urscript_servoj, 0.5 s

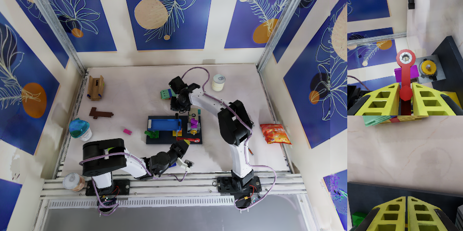R joints 36 118 94 -45 -2 39, 386 -25 74, 26 24 -94, -2 -97 -25, 0. L joints -78 101 25 66 -30 93, 170 -70 114, 67 -72 -16, -3 19 -98, 13. Camera -169 -15 949, 51 1 -86, -2 -100 -2
servoj([0.6234, 2.0551, 1.6349, -0.7875, -0.0346, 0.6835]) # right
rq_move(255) # right
servoj([-1.3536, 1.7560, 0.4295, 1.1503, -0.5268, 1.6164]) # left
rq_move(219) # left

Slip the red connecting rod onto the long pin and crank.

servoj([-1.3404, 1.9591, 0.3969, 1.4119, -0.5255, 1.6406]) # left
rq_move(255) # left
